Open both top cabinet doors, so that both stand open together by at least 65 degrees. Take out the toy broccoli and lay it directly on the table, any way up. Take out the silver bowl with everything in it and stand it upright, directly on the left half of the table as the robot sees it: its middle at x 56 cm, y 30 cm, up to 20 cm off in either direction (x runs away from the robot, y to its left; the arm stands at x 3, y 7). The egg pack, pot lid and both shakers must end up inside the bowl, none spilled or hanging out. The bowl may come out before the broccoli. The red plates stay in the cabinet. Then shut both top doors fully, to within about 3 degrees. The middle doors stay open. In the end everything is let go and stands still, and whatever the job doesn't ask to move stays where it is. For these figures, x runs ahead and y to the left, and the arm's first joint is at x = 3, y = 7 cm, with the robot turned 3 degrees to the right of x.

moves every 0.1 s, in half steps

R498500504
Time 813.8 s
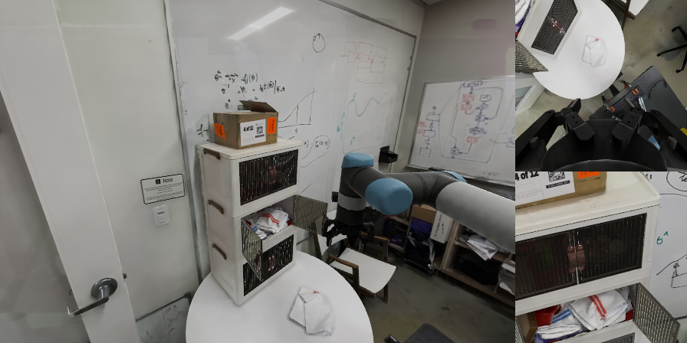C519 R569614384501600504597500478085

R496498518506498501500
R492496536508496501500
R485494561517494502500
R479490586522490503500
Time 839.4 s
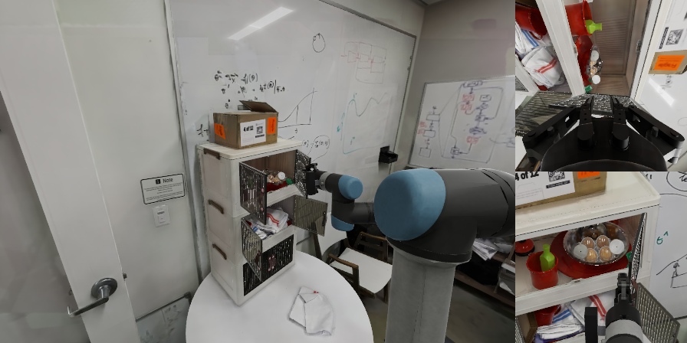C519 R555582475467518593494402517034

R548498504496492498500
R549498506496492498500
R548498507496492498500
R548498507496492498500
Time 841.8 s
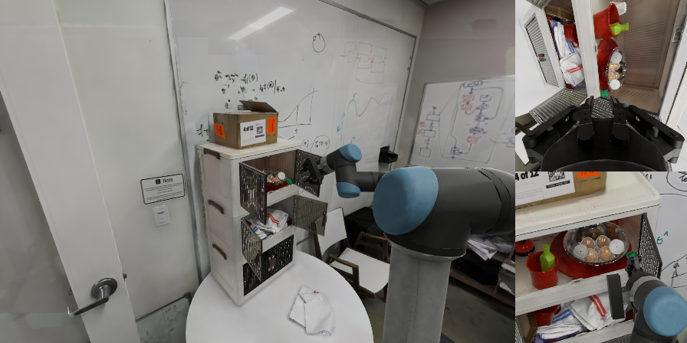C519 R555588486457557570469418548034

R458514527479490486500
R458516527479490486500
R459516525479490486500
R461514524479490486500
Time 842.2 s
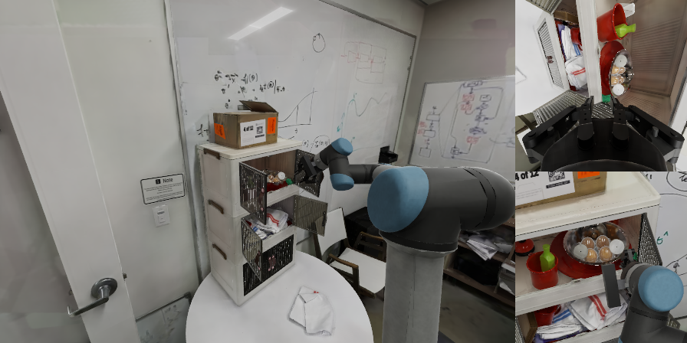C519 R551590489458565563463424553034

R467510519484492489500
R469510518484492489500
R470508517486492491500
R472508516486492491500
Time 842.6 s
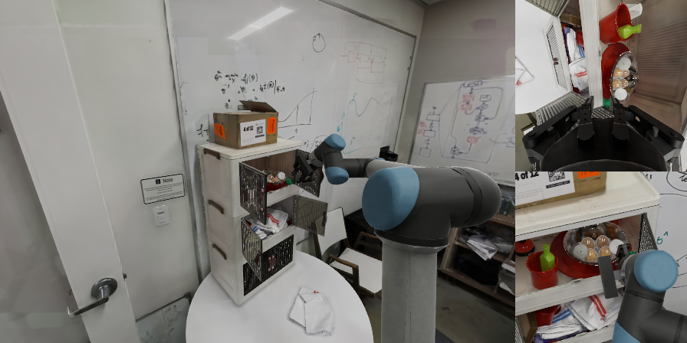C519 R548591492459571557457430557034

R472508516487494492500
R474508515488494491500
R475508514490494493500
R477508512490494493500
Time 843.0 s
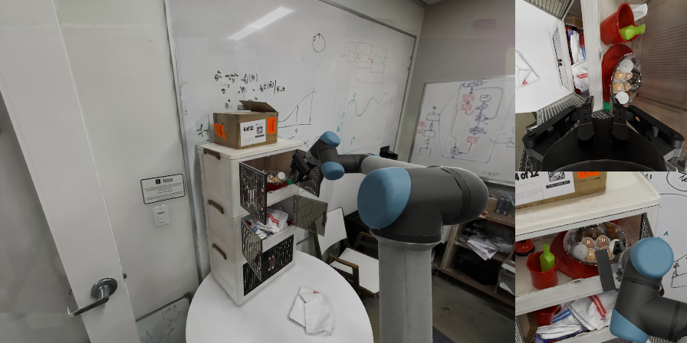C519 R545592493460575553454434559034

R480506510492496493500
R482504509494496495500
R483504508494496495500
R485504506494496495500
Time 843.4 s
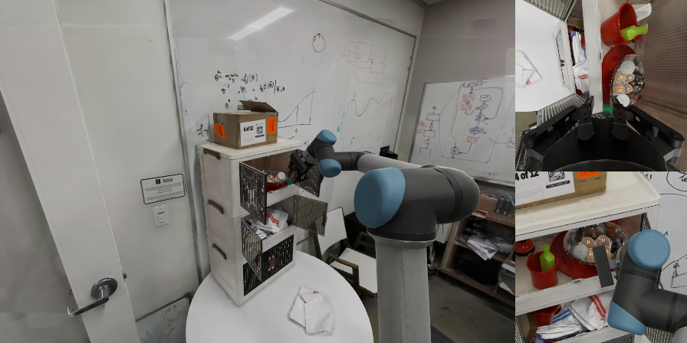C519 R544593495461578550452437561034

R486504508494496495500
R486502508495496496500
R488502507495498496500
R486502505
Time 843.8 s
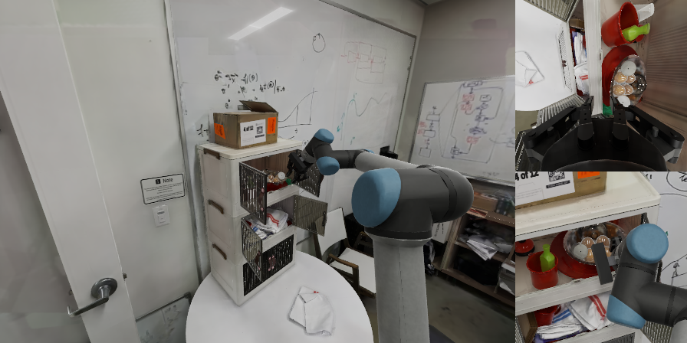C519 R542594496462580547450440562034

R488502504496498498500
R488502504
R488502504496498498500
R488502504496498498500
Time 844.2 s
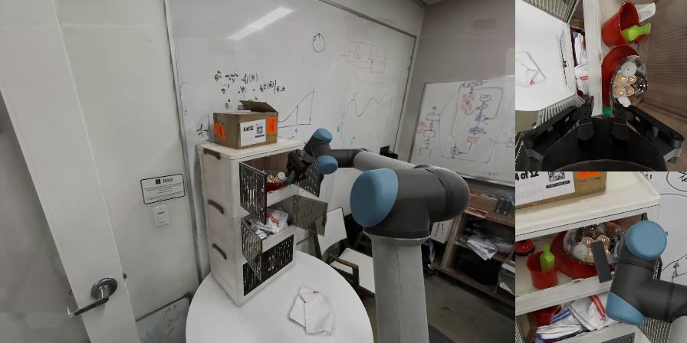C519 R542594496463581546449441562034

R488502504495498496500
R488502504496496495500
R488502504496496495500
R491500504
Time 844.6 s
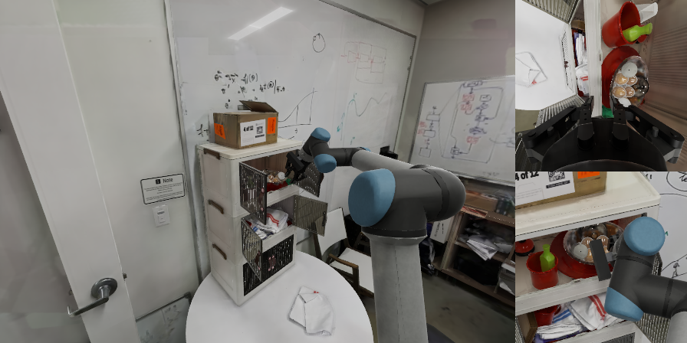C519 R541594497463582544447443563034

R491500504
R491500504496498498500
R490500503
R491500502
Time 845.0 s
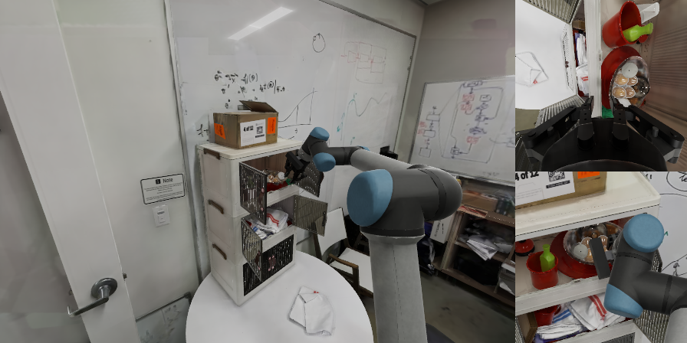C519 R540595497464583543447444563034

R493500500
R493500500
R494500499
R494500499
